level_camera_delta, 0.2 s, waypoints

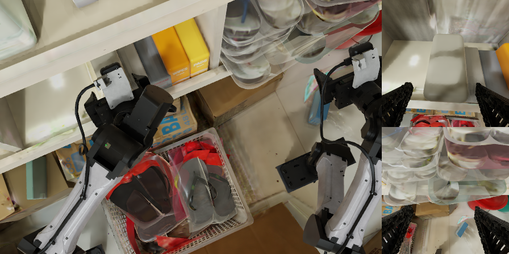R 318 908 286, -33 55 77, 92 1 39, 94. L -165 914 237, -36 61 70, 90 3 44, 94. Camera 1558, 0 99 16, 100 0 0

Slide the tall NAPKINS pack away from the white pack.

L501510510499503498500
